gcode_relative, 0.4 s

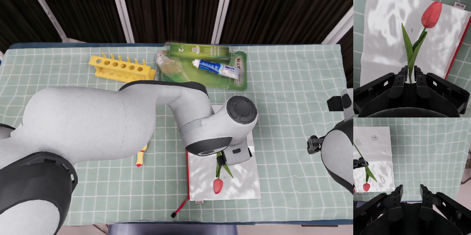R 417 -373 224, 0 0 -100, 8 -100 0, 40. L 448 -132 39, -1 0 -100, -34 94 0, 16. Camera 236 -8 845, 36 3 -93, 7 -100 0

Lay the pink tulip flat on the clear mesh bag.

T1 G91 G1 X0.0 Y0.0 Z0.0 A0.0 B0.0 C0.0 S40.6
T2 G91 G1 X-0.5 Y-0.4 Z-5.8 A0.0 B0.0 C0.0 S42.4
